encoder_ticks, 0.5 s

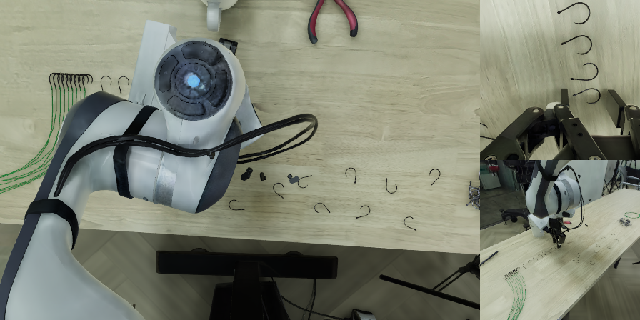R joints 24 55 -23 -96 31 145 90, 653 35 16, 0 0 -100, 97 -26 0, 44. Camera 645 -10 751, -15 2 -99, 1 -100 -2
2325,2676,1791,959,2401,3692,3070,44

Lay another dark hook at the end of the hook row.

2356,2561,1798,785,2398,3759,2932,54
